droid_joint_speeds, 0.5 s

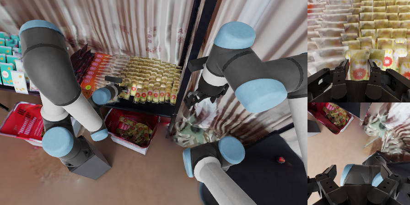R joints -226 -133 107 -62 -90 -5, 108 -204 876, -3 -1 -100, 37 -93 0, 85. L joints -194 -70 157 -210 -56 -42, 408 181 527, 70 -13 -70, -18 -98 1, 37. Camera -193 -31 1397, 50 0 -87, 4 -100 2

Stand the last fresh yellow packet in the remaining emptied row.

[0.00, 0.00, 0.00, 0.00, 0.00, 0.00, 0.00, 0.02, -0.80, -0.30, 1.55, -0.34, -0.05, 0.43]
